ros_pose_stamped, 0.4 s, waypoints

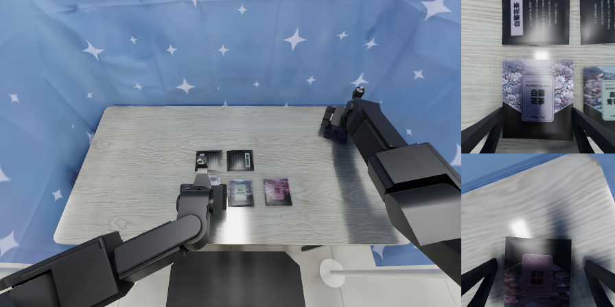R 669 -368 24, 38 -16 -91, -36 -93 1, 98. L 413 93 31, 43 -1 -90, 0 -100 1, 75. Base. Camera 217 23 610, 50 0 -87, 0 -100 0
right_pose: {position: {x: 0.6692, y: -0.3684, z: 0.0236}, orientation: {x: 0.961, y: -0.179, z: 0.206, w: 0.046}}
right_gripper: {position: 0.0982}
left_pose: {position: {x: 0.4134, y: 0.0935, z: 0.0310}, orientation: {x: 0.976, y: 0.000, z: 0.220, w: 0.005}}
left_gripper: {position: 0.0745}
base: {forward: 0.0000, left: 0.0000, turn_left: 0.000}

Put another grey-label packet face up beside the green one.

right_pose: {position: {x: 0.6760, y: -0.3659, z: 0.0302}, orientation: {x: 0.961, y: -0.178, z: 0.209, w: 0.045}}
right_gripper: {position: 0.1000}
left_pose: {position: {x: 0.4129, y: 0.0940, z: 0.0299}, orientation: {x: 0.976, y: -0.001, z: 0.218, w: 0.006}}
left_gripper: {position: 0.0683}
base: {forward: 0.0000, left: 0.0000, turn_left: -0.001}
